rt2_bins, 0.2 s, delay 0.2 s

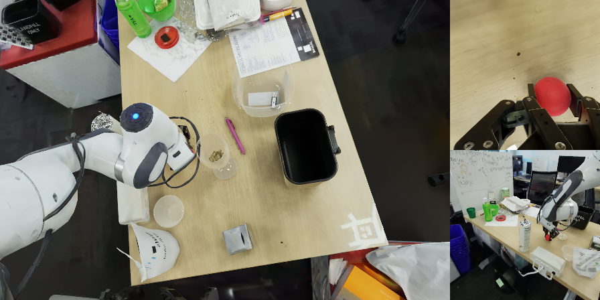R 620 -16 22, 6 1 -100, 99 -11 6, 41. Camera 386 -284 825, 29 17 -94, 3 -99 -17

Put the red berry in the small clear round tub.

0 111 130 146 128 134 148 255
